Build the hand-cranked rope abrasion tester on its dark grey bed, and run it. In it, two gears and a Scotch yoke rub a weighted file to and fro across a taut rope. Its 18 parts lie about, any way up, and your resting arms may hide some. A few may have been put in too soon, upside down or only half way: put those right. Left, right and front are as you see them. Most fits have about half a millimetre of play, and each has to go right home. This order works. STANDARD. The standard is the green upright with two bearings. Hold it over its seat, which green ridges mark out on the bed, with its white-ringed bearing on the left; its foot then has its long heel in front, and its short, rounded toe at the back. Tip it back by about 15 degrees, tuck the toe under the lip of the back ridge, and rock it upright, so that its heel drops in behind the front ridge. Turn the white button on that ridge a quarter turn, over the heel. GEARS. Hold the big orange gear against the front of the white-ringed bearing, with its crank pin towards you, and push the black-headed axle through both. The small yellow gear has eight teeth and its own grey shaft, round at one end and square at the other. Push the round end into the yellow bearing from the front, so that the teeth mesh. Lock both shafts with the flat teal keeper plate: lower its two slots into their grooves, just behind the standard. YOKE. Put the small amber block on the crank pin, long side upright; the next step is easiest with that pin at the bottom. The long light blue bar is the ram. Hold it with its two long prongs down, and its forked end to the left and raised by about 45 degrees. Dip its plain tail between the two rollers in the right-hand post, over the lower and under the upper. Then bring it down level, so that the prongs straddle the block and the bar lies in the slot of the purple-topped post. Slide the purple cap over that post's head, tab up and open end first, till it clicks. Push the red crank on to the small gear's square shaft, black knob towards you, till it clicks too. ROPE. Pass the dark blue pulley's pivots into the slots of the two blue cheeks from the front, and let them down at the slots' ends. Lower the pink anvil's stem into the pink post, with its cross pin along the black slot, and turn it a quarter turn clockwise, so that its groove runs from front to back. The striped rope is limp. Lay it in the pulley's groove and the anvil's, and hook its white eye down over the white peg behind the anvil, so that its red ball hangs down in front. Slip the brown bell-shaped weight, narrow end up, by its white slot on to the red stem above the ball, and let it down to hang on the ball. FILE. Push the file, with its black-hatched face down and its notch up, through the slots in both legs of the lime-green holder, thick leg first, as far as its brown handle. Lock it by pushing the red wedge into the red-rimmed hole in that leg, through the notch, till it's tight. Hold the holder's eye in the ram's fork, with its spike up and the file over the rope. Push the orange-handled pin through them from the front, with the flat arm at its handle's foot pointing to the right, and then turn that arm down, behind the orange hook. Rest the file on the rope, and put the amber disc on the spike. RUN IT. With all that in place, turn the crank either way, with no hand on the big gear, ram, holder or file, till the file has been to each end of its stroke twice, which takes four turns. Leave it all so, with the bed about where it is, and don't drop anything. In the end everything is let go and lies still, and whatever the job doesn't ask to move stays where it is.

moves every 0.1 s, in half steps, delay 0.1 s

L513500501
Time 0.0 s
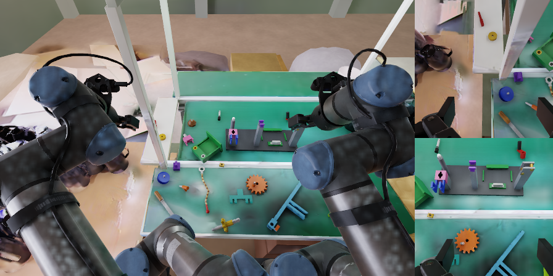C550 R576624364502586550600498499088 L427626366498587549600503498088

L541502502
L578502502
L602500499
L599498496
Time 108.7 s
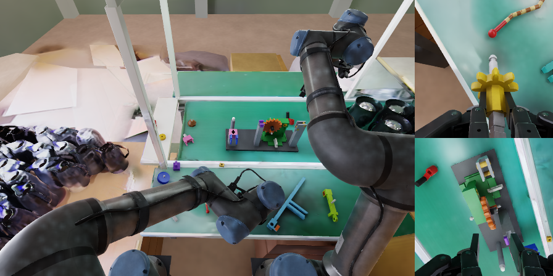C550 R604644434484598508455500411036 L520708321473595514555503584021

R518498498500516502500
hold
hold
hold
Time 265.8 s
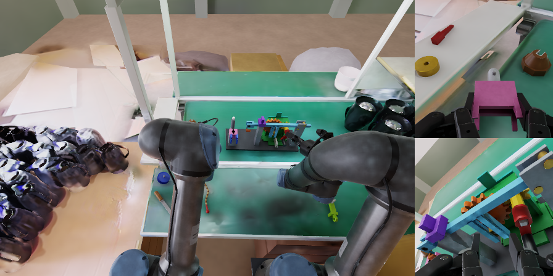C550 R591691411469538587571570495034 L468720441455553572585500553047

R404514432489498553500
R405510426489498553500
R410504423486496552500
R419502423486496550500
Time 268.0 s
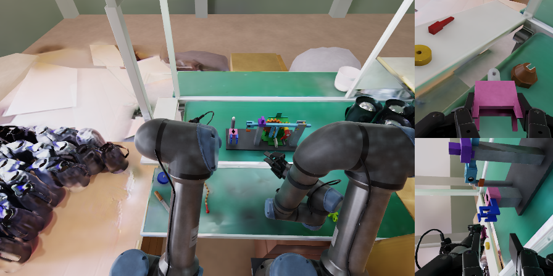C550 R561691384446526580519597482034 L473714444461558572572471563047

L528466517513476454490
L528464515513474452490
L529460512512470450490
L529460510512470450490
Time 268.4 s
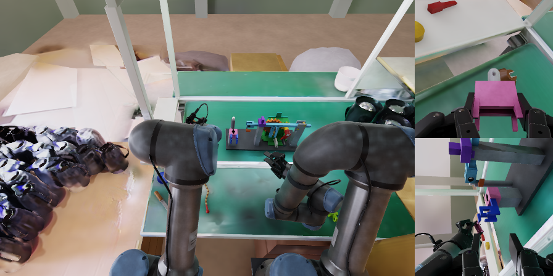C550 R561691384446526580519597482034 L477708447467562571552450569047

L528456508512468449490
L530456506510468449490
L529454504510466449490
L527454501508466449490
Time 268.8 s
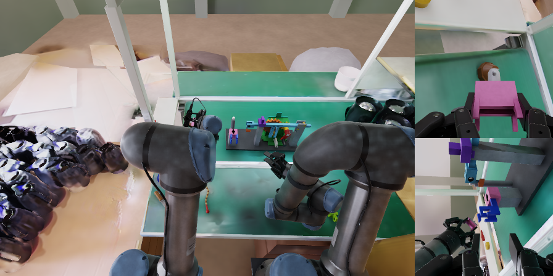C550 R561691384446526580519597482034 L483699448474568569513432572047

L528456498506466452490
L526456497504466452490
L523458495503466456490
L525458491504468458490
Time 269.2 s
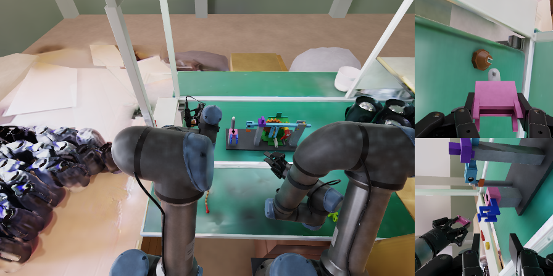C550 R561691384446526580519597482034 L487691447480573566478431569047

L521462492502470461490
L520466490503472465490
L518470490502474469490
L512474491501478475490
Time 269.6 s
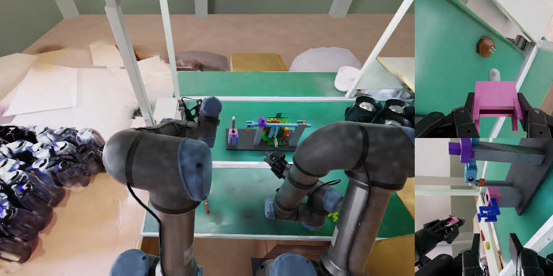C550 R561691384446526580519597482034 L490686446484575564454437563047

L513478493500484480490
L511484494499488484490
L505490497498492490490
L502496498
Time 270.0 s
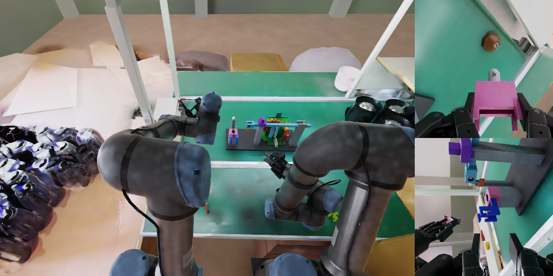C550 R561691384446526580519597482034 L492682445487577562442443558047

hold
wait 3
L504504499
L512506498501496494490
L524508497500490488490
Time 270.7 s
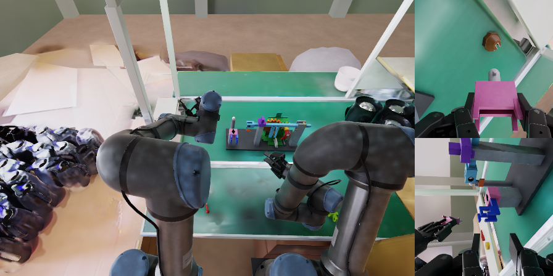C550 R561691384446526580519597482034 L493682445488577562440444557047

L538512496500484482490
L550516494497480478490
L560518492499476474490
L565520488496472470490
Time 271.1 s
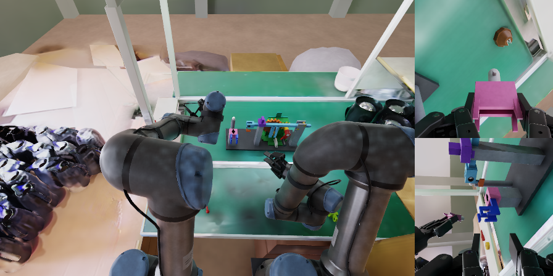C550 R561691384446526580519597482034 L501684443491579560425454548047

L571522487495468468490
L574522484495466466490
L576524482495466466490
L576524480495466466490
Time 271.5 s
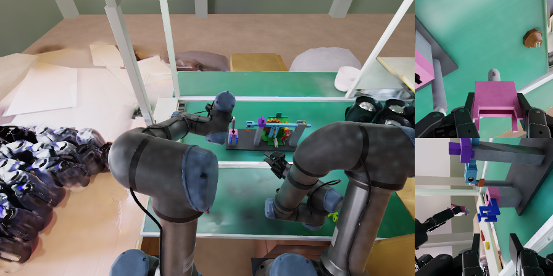C550 R561691384446526580519597482034 L514688441495582557409473531047

L572522481493468469490
L569520479494468471490
L563520479493470475490
L555518480494474479490
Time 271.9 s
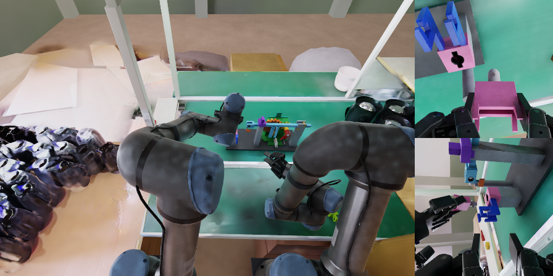C550 R561691384446526580519597482034 L526690437499585553401491513047

L546516484494478483490
L534514487495484487490
L525510491496490493490
L511506496
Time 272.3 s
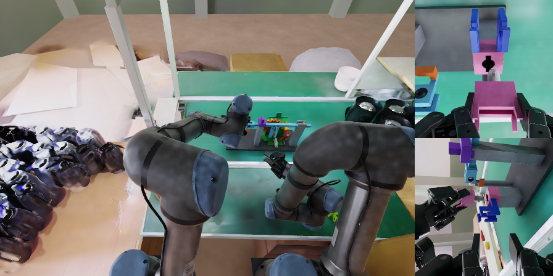C550 R561691384446526580519597482034 L531692435501586551400499504047

L506504499
L502504500
L502504500
L502504500
hold
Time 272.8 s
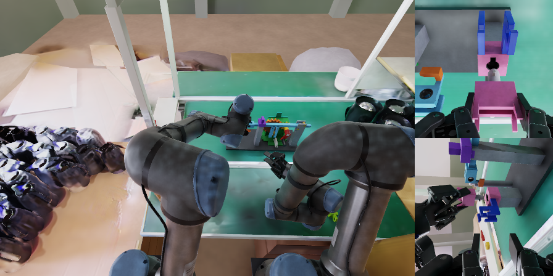C550 R561691384446526580519597482034 L531692435501586551400499503047

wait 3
L500502500
L500504500
L500506500
L500508500498500498490
L500508498
L500508498
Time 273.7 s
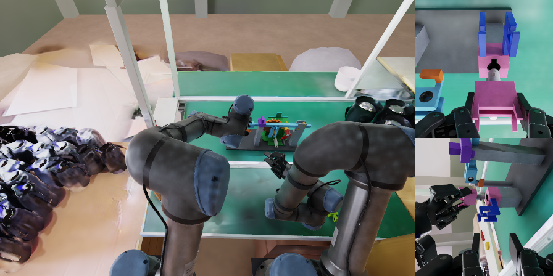C550 R561691384446526580519597482034 L532694435501587550400499504047

L498504500
L498506500
L498508500
L498508500
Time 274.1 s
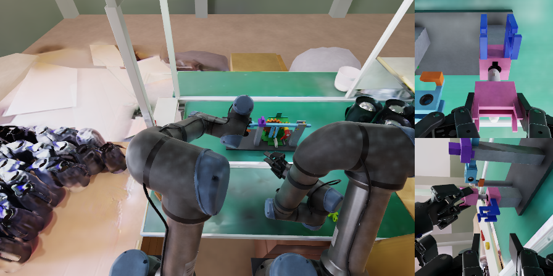C550 R561691384446526580519597482034 L532694435501587550400499504047

L498508500
L498508500
L498508500
L498508500
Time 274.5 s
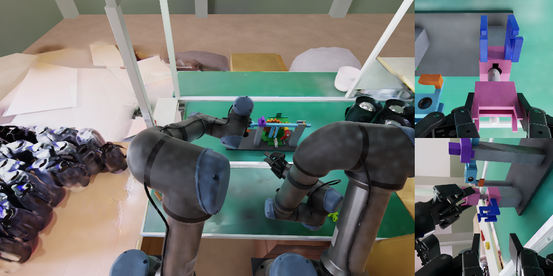C550 R561691384446526580519597482034 L532695435501587550400499504047

L498510498
L498512498
L500500500
L500500500
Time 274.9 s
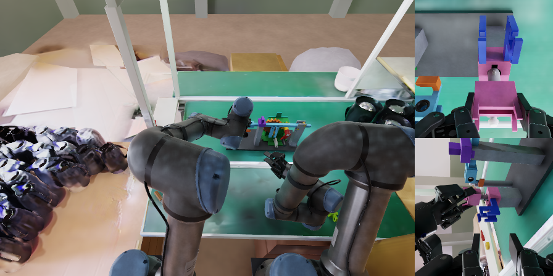C550 R561691384446526580519597482034 L532696435501587550400499503047

hold
hold
hold
L498502498
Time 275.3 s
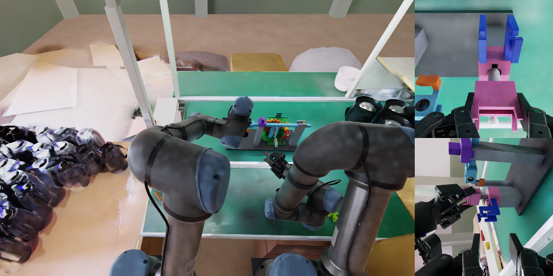C550 R561691384446526580519597482034 L532696435501587550400499503047

L495502497
L497504496
L498504498
L498502500
L498504500
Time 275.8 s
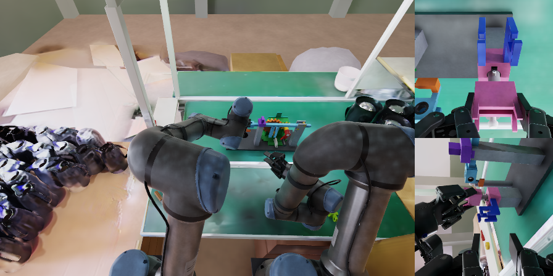C550 R561691384446526580519597482034 L531696435501587550400499503047

L498506500
L498508500
L498508500
L498508498
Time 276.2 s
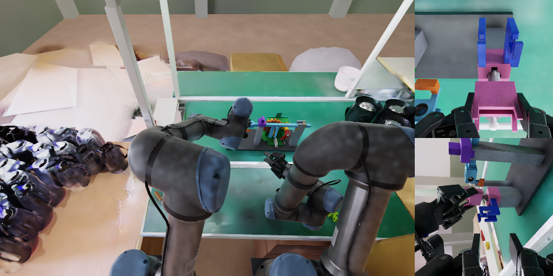C550 R561691384446526580519597482034 L531697435501587550400499503047

L498508498
L498508498
L498508500
L498506500
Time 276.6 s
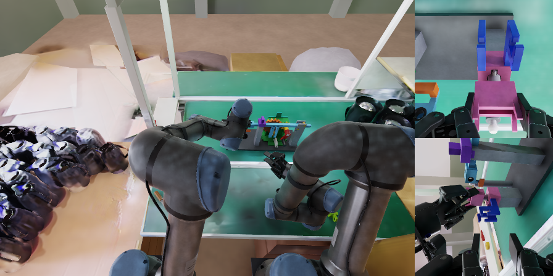C550 R561691384446526580519597482034 L531698435501587550400499503047

L498506500
L498506500
L498508500
L498508498
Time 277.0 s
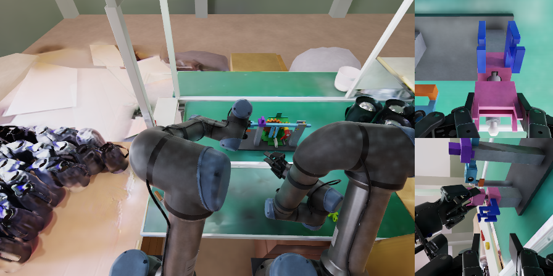C550 R561691384446526580519597482034 L531699435501587550400499503047

L498508498
L498506498
L498508500
L498508500
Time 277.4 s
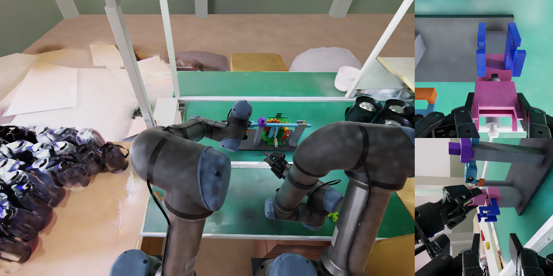C550 R561691384446526580519597482034 L531700435501587550400499503047

L498508500
L498506500
L498508500
L498508500
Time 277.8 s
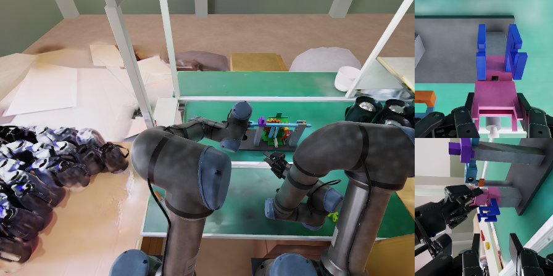C550 R561691384446526580519597482034 L531701435501587550400499503047

L498506500
hold
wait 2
L498502498500516500490
L500502498500532500490
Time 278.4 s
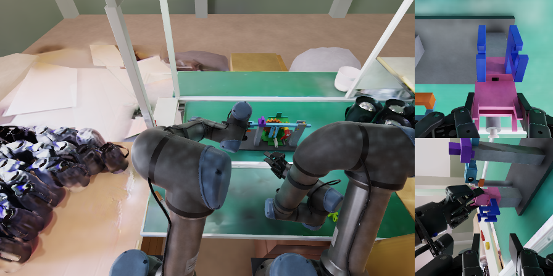C550 R561691384446526580519597482034 L531701435502587550400499505047

L500502498500546500490
L500502498500546500490
L500502498500546500490
L500502498500546500490
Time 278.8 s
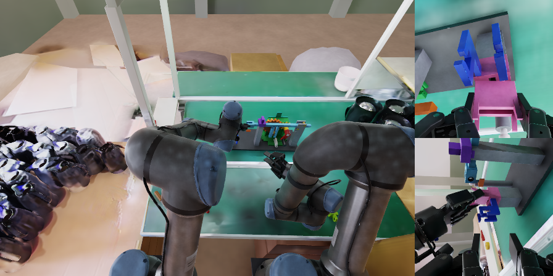C550 R561691384446526580519597482034 L532701435518586547407499537047

L500502498500546500490
L500502498500546500490
L499502496498544500490
L499502496498544500490
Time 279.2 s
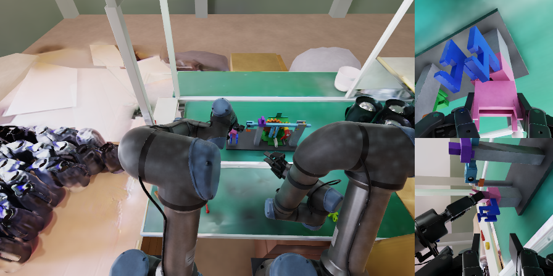C550 R561691384446526580519597482034 L532701435530586540421499561047

L499502496498546500490
L502500498500546500490
L502500498500546500490
L502500498500544500490
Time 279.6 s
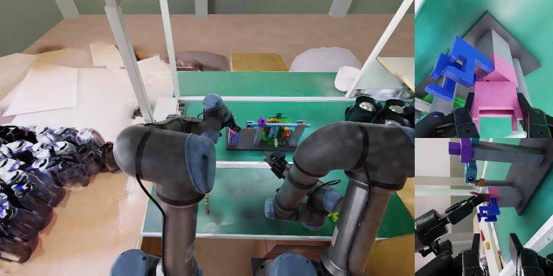C550 R561691384446526580519597482034 L532701435540587530442499581047

L502500498500546498490
L502500498500546498490
L502500498500546498490
L502500498500546500490
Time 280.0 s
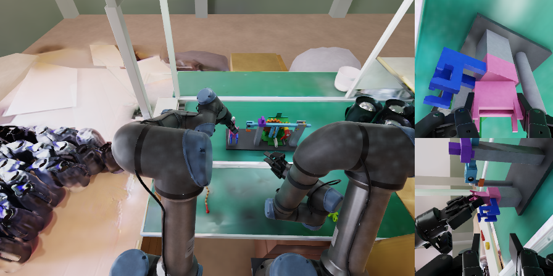C550 R561691384446526580519597482034 L532701434546587519464499593047

L502500498500546500490
L502502498500546500490
L502502498498544500490
L502500498498546500490
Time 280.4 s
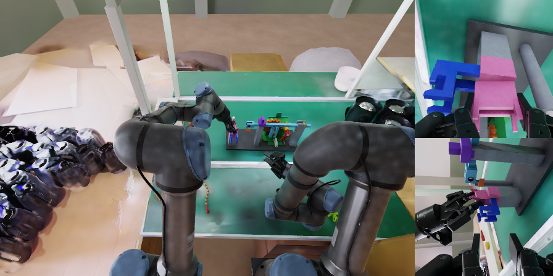C550 R561691384446526580519597482034 L532701434549587503495499600047

L502500498498530498490
L502500498500514498490
hold
hold
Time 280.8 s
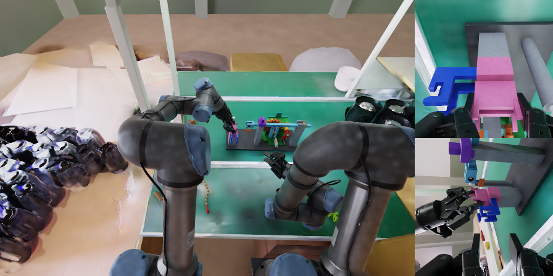C550 R561691384446526580519597482034 L532701434550587498505500600047

hold
L500500498500500500521
L500500498500500500521
L500500498500500500521
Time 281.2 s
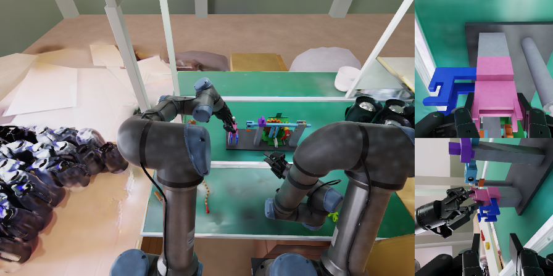C550 R561691384446526580519597482034 L532701434550587498505500600054

L500500498500500500514
hold
hold
hold
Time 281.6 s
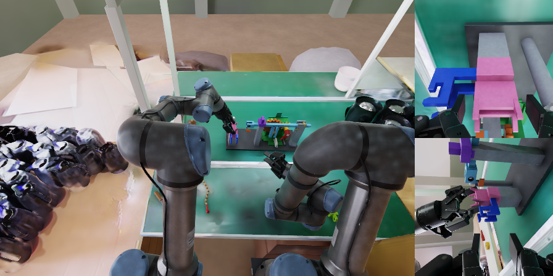C550 R561691384446526580519597482034 L532701434550587498505499600068

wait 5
L500482492
L499464484
L499438474
L500426469
L500446480
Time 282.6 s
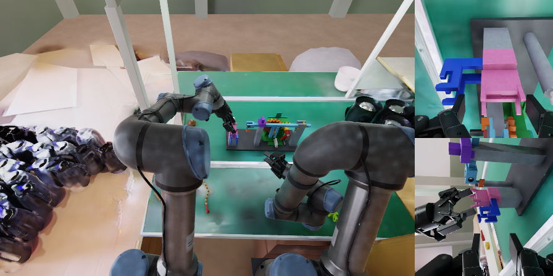C550 R561691384446526580519597482034 L532693430550587498505500600068

L500476492
L500498500
hold
L531466461497498505500
L587394367491496514500
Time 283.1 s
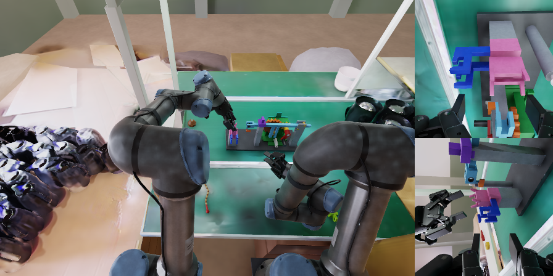C550 R561691384446526580519597482034 L533689428549587498504500600068

L626332273488494523500
L588372326491496516500
L548416376496496511500
L515472456
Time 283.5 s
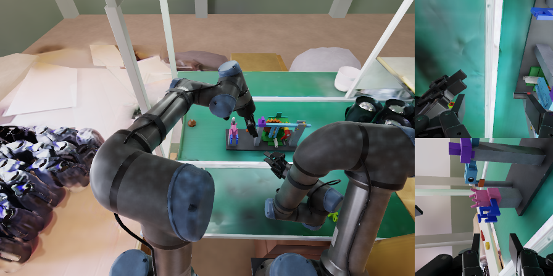C550 R561691384446526580519597482034 L549668399540591494501506600068

L513476463
hold
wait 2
L487494497
L456482483500494498500
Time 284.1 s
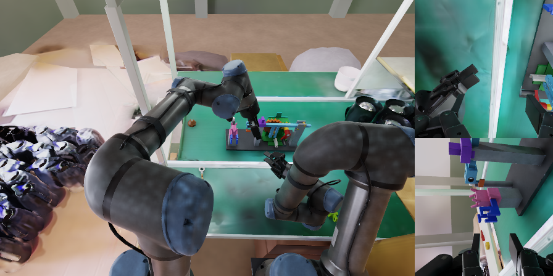C550 R561691384446526580519597482034 L549664394539592494500506600068

L414468461499488494500
L378460436500482492500
L359462411502480489500
L357476391502478489500
